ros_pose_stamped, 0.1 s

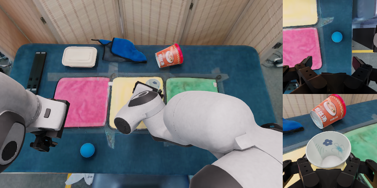R 594 -57 83, 73 -31 -61, -39 -92 1, 66. L 330 246 307, 1 1 -100, -100 4 -1, 85. Camera 215 -35 869, 41 4 -91, 5 -100 -2
right_pose: {position: {x: 0.5944, y: -0.0571, z: 0.0830}, orientation: {x: 0.879, y: -0.173, z: 0.433, w: 0.094}}
right_gripper: {position: 0.0657}
left_pose: {position: {x: 0.3300, y: 0.2463, z: 0.3069}, orientation: {x: -0.694, y: 0.720, z: 0.001, w: 0.009}}
left_gripper: {position: 0.0849}

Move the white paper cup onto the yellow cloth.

right_pose: {position: {x: 0.5695, y: -0.0233, z: 0.0929}, orientation: {x: 0.877, y: -0.137, z: 0.456, w: 0.070}}
right_gripper: {position: 0.0660}
